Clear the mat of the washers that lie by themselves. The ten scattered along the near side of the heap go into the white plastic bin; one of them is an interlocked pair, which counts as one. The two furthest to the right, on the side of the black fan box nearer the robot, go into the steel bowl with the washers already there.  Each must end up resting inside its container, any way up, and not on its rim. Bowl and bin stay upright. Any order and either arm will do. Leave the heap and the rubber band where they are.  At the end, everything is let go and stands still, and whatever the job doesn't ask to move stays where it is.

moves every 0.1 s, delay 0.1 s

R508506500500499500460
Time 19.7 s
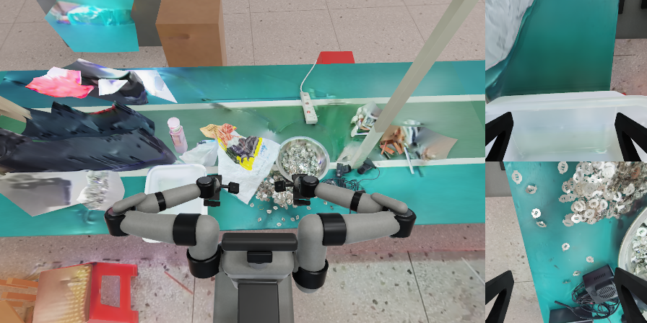C561 R559793365502600502503498600089e611705309 L468792365501600501496501400089e411705314

R515514499500498500460
R532525500499497500460
R542532500499495500478
R555539499499492499494
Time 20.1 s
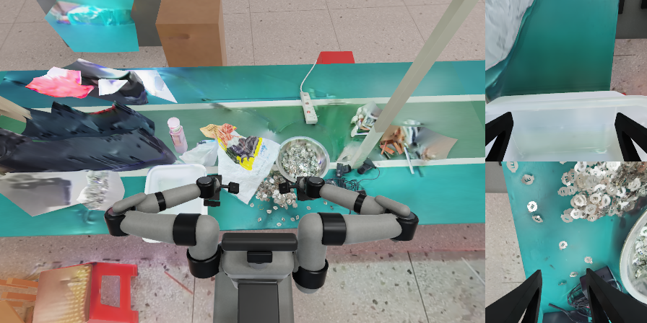C561 R568801366501600502496498600033e612705306 L468792365501600501496501400089e411705314

R562541499499489500500e503498489
R568537499498488500500e502499492
R570531499498488499500
R555533499499491500500
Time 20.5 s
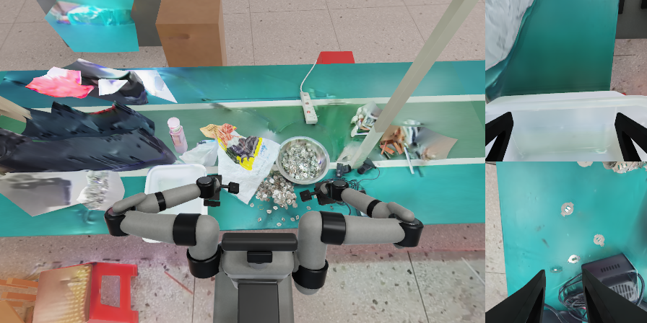C561 R593815367500600500478500597032e613706303 L468792365501600501496501400089e411705314

R543537497499494500500
R520536495499495501500
R503533496499497501500
R495522498
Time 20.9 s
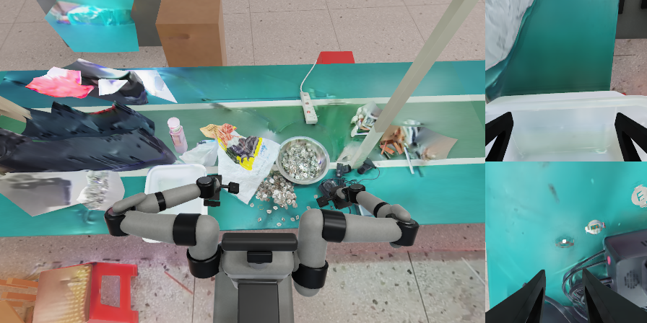C561 R607828366502600500473501596032e614711305 L468792365501600501496501400089e411705314

R494515500
R499507500
R502503499
R499501499
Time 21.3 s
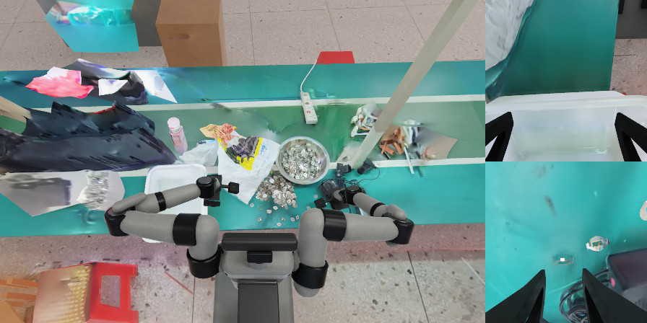C561 R605831366501600500472501596032e613715307 L468792365501600501496501400089e411705314

R499501499
R499501499
R499501499
R500501499
R500501499
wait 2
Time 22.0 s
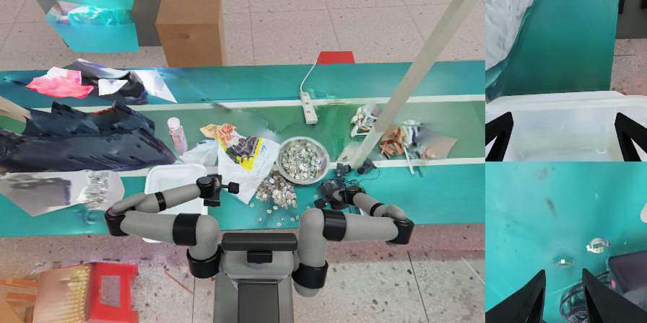C561 R605831366500600500472500596032e613716307 L468792365501600501496501400089e411705314

hold
R503508500500498500500
R505516501500496500500
R502518499
R497514498
R496508500
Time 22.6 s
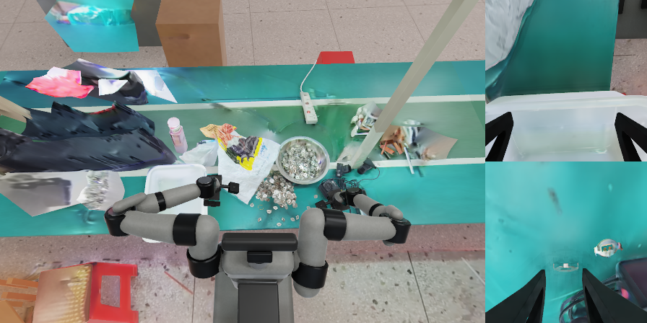C561 R606837366501600500468501595032e613718308 L468792365501600501496501400089e411705314

R499504501
hold
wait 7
R500502501500500500494
R500502501500500500494
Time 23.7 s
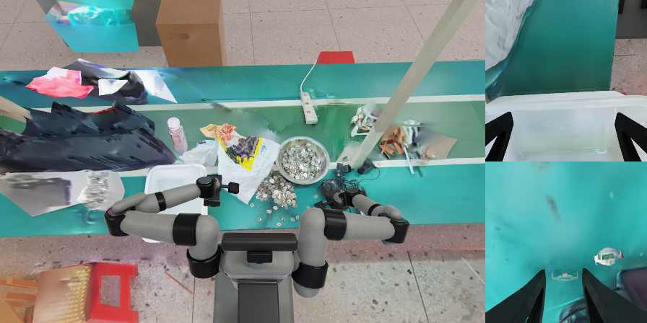C561 R606838366500600500468500595030e613720308 L468792365501600501496501400089e411705314

R500502500500500500489
R501501499500500500489
R501501499500500500489
R499501499500500500490
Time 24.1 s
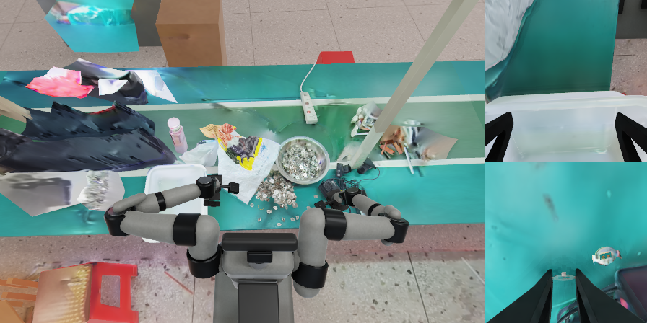C561 R606838367500600500468500595020e613720309 L468792365501600501496501400089e411705314

R499501499500500500494
R499501499500500500494
R499501499500500500494
R499501499500500500504
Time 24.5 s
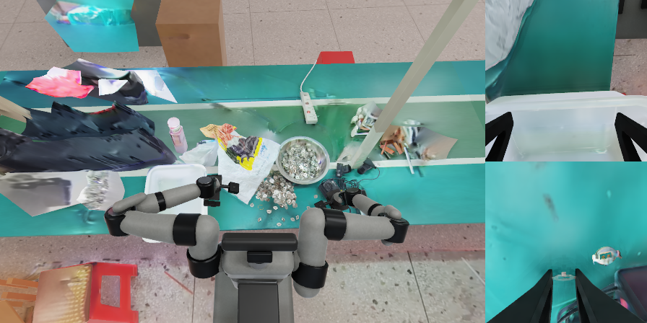C561 R606838367500600500468500595020e613719308 L468792365501600501496501400089e411705314

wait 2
R499492500
R499483500
R498467502500500499500
R497455506501499498500
R487450520502498498500
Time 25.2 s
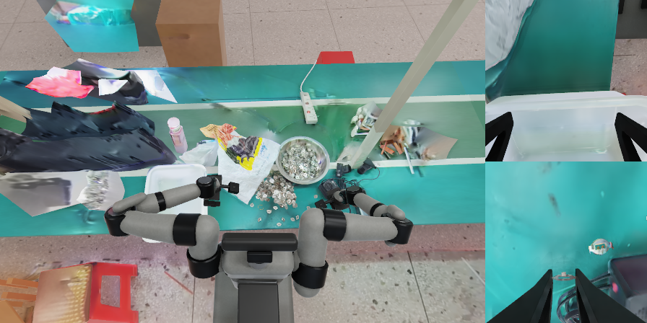C561 R605828367501600501466500594020e613714307 L468792365501600501496501400089e411705314

R479450529502497497500
R470459541503495496500
R466468548503495496500
R465479555503494496500
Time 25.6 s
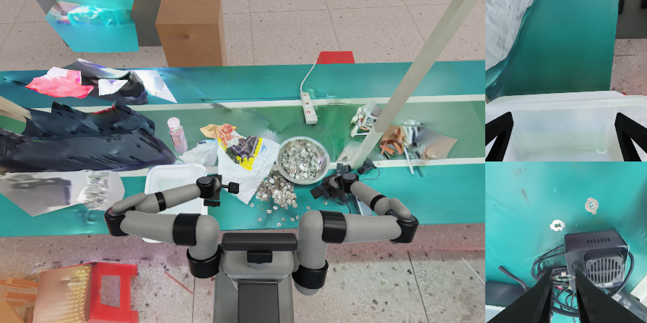C561 R597813381507600503462500592020e611710310 L468792365501600501496501400089e411705314

R467485558503494496500
R474497558502495496500
R475507557502495496500
R478519546501495498500
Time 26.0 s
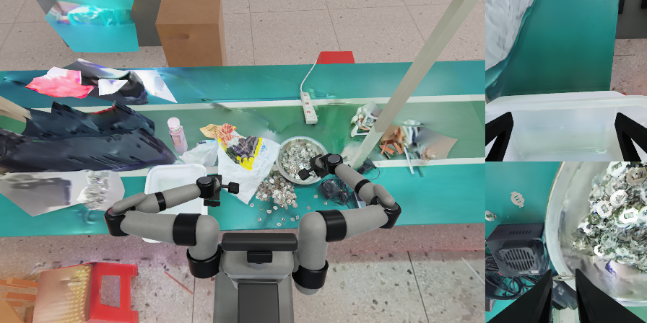C561 R588810406514599508455499589020e605719323 L468792365501600501496501400089e411705314

R480529533500496499500
R489531516
R494527507
R498515504
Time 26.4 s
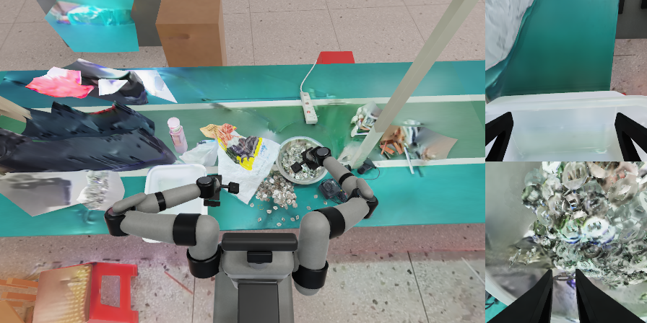C561 R583821415515598508452500588020e597729332 L468792365501600501496501400089e411705314

R501508503
R498502502
R498500501
R498499500
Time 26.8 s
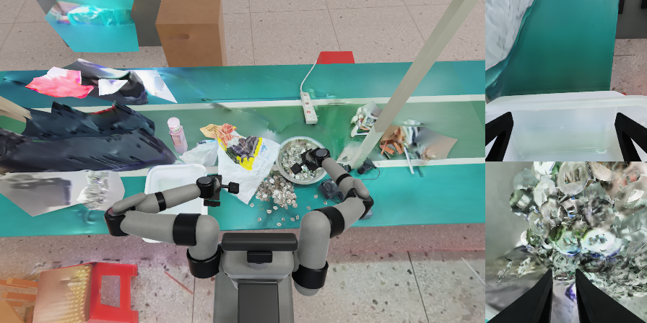C561 R584824415515598508452500588020e595731333 L468792365501600501496501400089e411705314

hold
hold
R498491499500498500514
R498482497500498500514
R501472487500496500510
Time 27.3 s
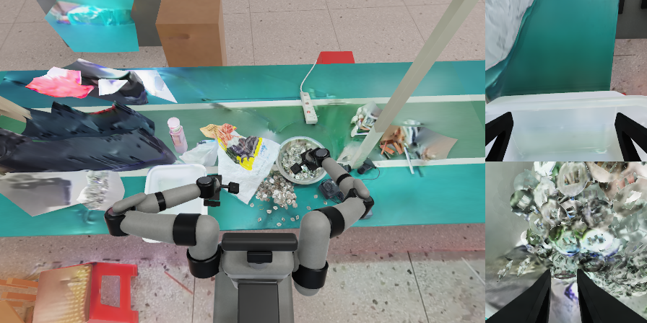C561 R583821415515598509451499587031e598728331 L468792365501600501496501400089e411705314

R504466477500495500500
R515471460500493499500
R522478450500490498500
R526492444500488499500
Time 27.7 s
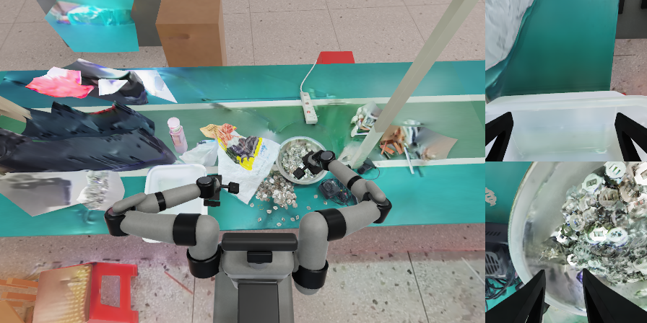C561 R585811400514598511440500580032e606718322 L468792365501600501496501400089e411705314

R526502444500487499500
R526514447500488499500
R525522450500488500500
R520530461499491500500
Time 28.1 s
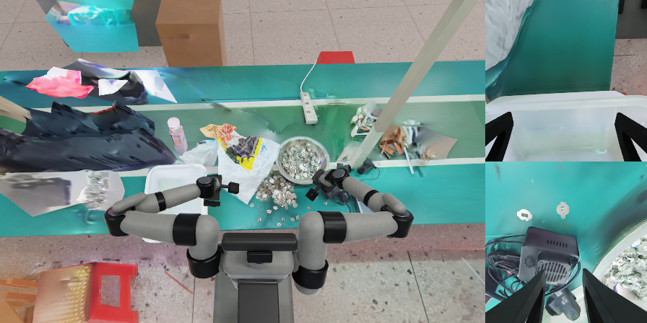C561 R594816380512598515426499567032e612710310 L468792365501600501496501400089e411705314

R515535470498493500500
R506531487499496500500
R505526496
R499517501
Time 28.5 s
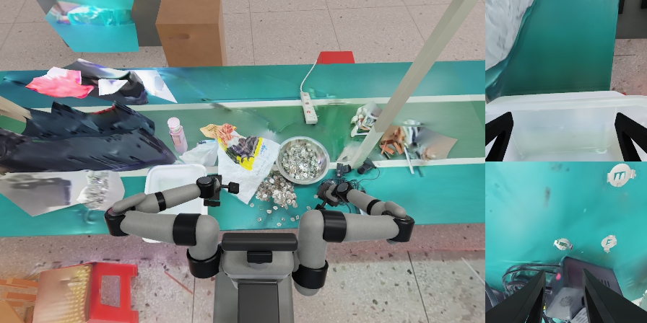C561 R598828372511598513422501562032e612713308 L468792365501600501496501400089e411705314

R498511501
R500503503
R502500503
R501499502
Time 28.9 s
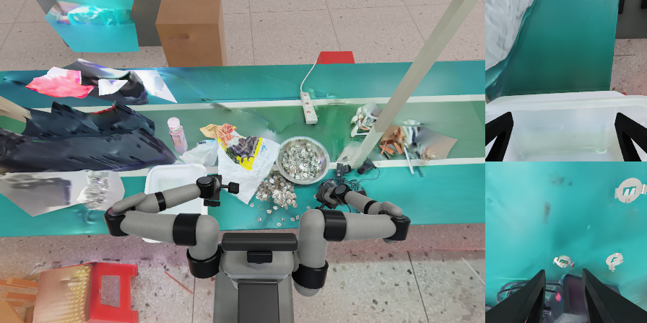C561 R598831371511599513421501562032e612716310 L468792365501600501496501400089e411705314

R501499502
R501499502
R501499502
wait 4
R502507502500502500500
R504515504500504500500
R502517502
R498515498
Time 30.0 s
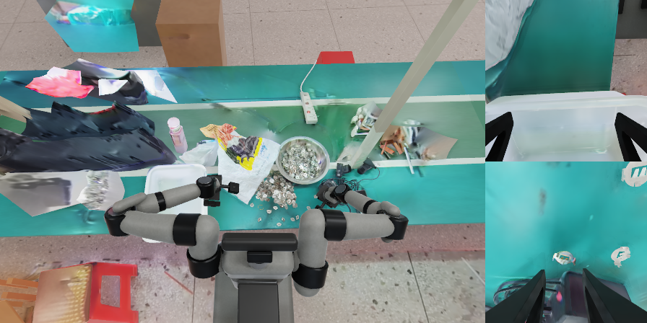C561 R600835373512598513424501565032e611718311 L468792365501600501496501400089e411705314

R497509499
R499505500
R499502500
R499502499
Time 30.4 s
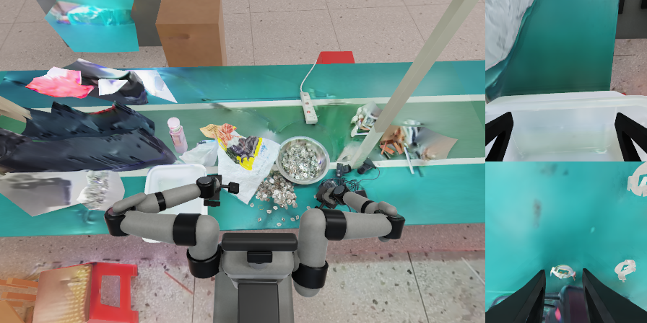C561 R599837374512598513424501565032e611721312 L468792365501600501496501400089e411705314

R499501498
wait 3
R500501499500500500467
R500500499500500500467
R500500499500500500481
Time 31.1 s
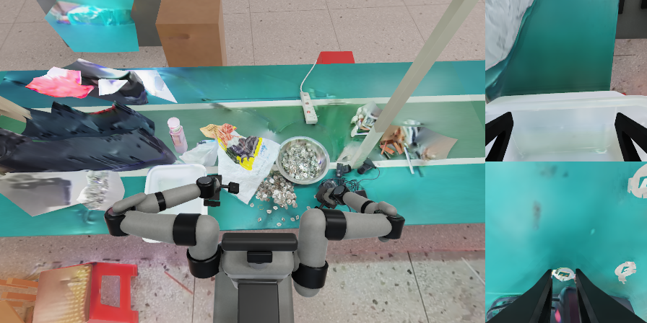C561 R599837373512599513424500565021e611720311 L468792365501600501496501400089e411705314

R500500500500500500480
R500500501500500500480
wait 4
R499491498
R498481497
R496464501
R494453503
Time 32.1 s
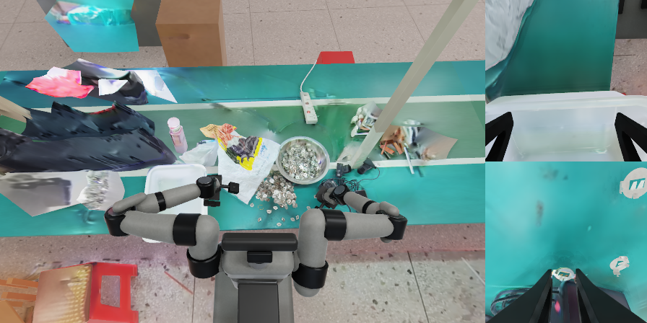C561 R598831373511599513424500564021e612716310 L468792365501600501496501400089e411705314

R488449522
R484451537
R479463554
R478473564
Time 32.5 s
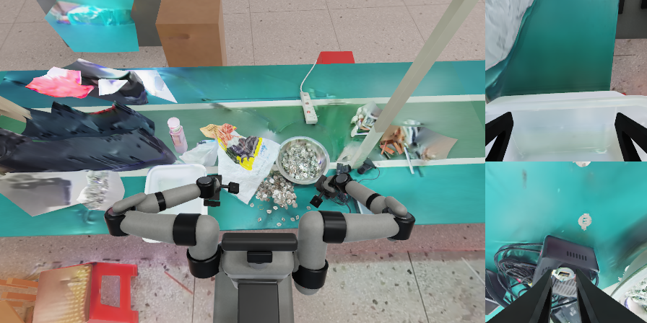C561 R593813385512598513424501565021e610711313 L468792365501600501496501400089e411705314

R481490565
R480502562
R483517552
R486529540
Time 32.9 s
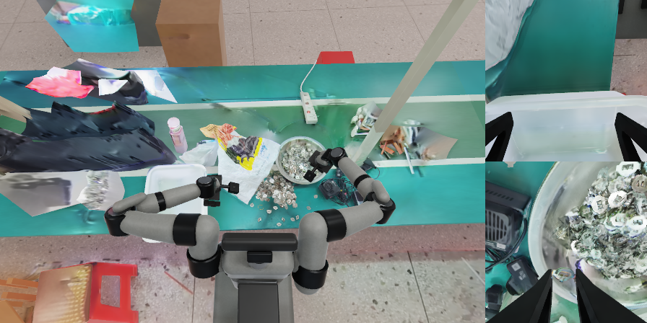C561 R589810412512598515425499566021e602720327 L468792365501600501496501400089e411705314

R490533522
R492531509
R494519504
R498511503
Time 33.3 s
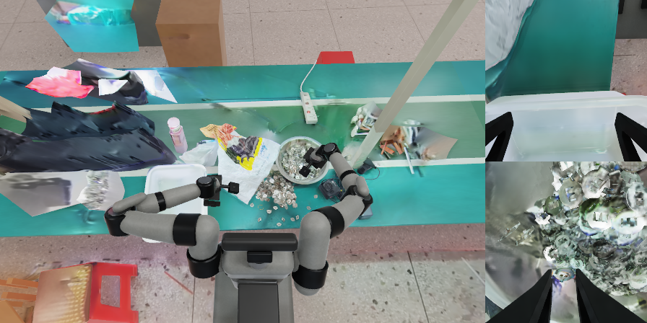C561 R587822418512598513424501565021e594729335 L468792365501600501496501400089e411705314

R498504502
hold
R498501500
hold
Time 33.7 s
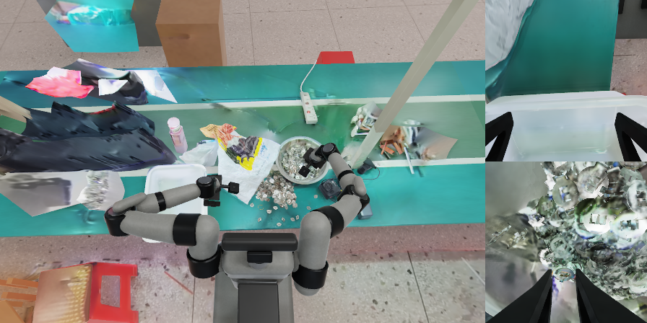C561 R587823418512598513424501565021e592731336 L468792365501600501496501400089e411705314

hold
hold
R499491498500501500514 L508503499500500500460
R499482496500501500514 L517507498500500500460
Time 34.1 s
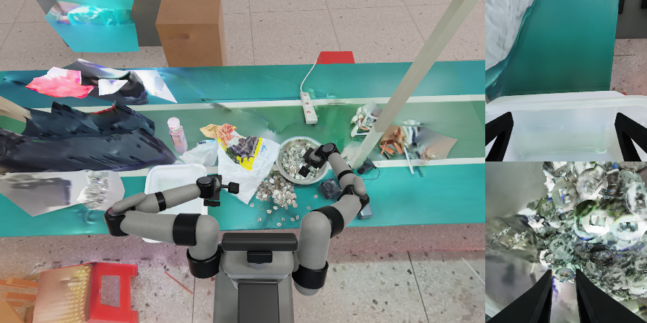C561 R587823418511598513424500565021e594729335 L469792365500600501496501400075e412707316

R507470488500501501513 L532512497500500500460
R516461483500502501500 L541516496500500500479
R534463470498503500500 L555519495500501499495e530533543
R545469461498503501500 L563520495e540537546
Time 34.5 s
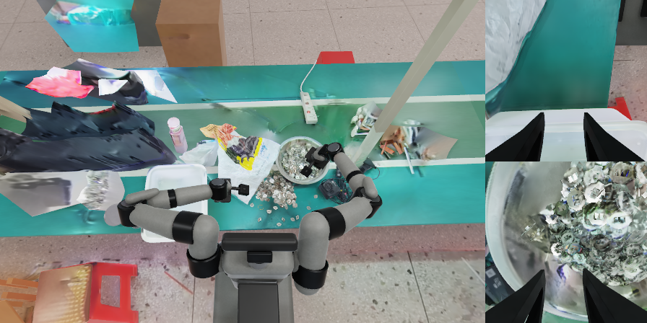C561 R590810411509599512425499566033e602721328 L483798364500600501498501400034e419717327

R550479454497504502500 L567517493
R549483452496504502500 L569514495
R546483453496503503500 L569515492499500499500
R544480455497503503500 L569514492
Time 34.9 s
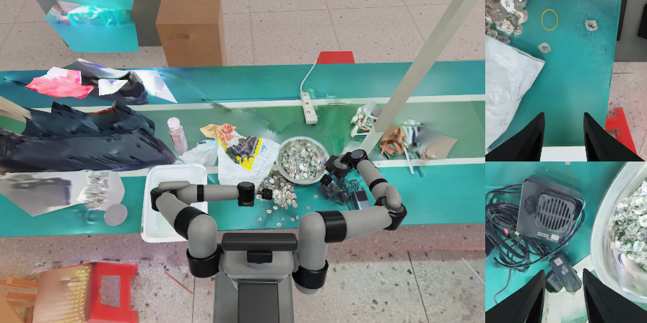C561 R609804391506600506427500568033e610709314 L508805362499600502498502400034e439731341

R544477455497504503500 L569511491
R542477454496503503500 L569507494
R536477460498502502500 L569507497502500499500
R531478466499503502500 L569509492
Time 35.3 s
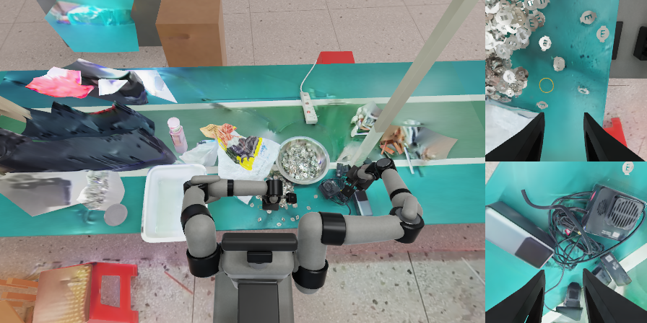C561 R625796374502600502429500570033e613700304 L534811360499600501499501400034e464738348

R525483473 L566516490
R518486481 L564522490500500499500
R511491488499501501500 L551530491
R508494492 L540532491e544494489
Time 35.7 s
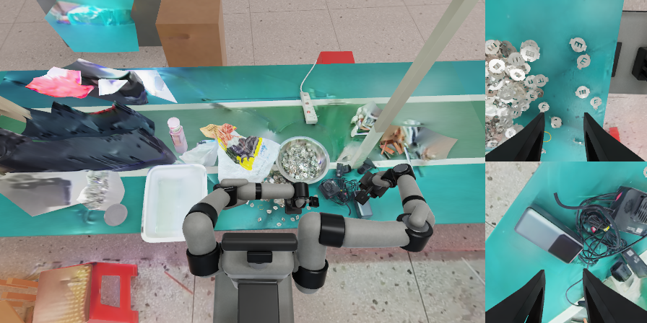C561 R631791365500600500430500571033e613696298 L557820357498600502500502400034e487742346

R504496496 L521529494e529493493
R502498498 L508522500
R500498500 L504514501
R500498500 L503511497
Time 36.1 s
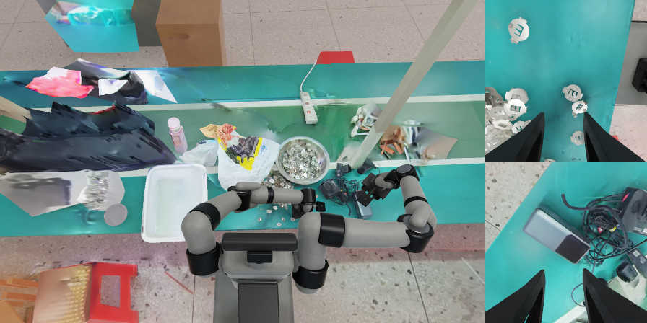C561 R633791364500600500430500572033e613695298 L561830356499600502500502400034e496741343

R500498500 L503505498
L502501499
R500498500 L502500498
L501500498
